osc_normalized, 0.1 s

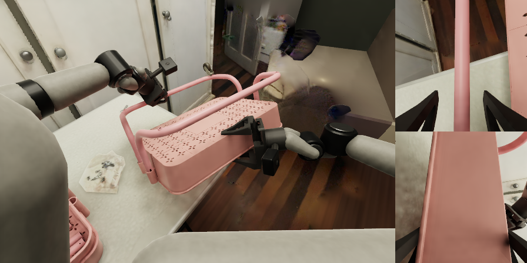R 392 -19 148, 9 96 -26, 34 22 92, 74. L 631 184 144, 57 -29 -76, -75 -56 -35, 48. Base. Camera 65 58 530, 71 0 -71, -1 -100 -2

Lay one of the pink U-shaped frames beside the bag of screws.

[0.000, 0.000, 0.000, 0.000, 0.000, 0.000, 0.27, 0.008, -0.003, -0.001, 0.000, 0.000, 0.000, 0.83, 0.000, 0.000, 0.000]
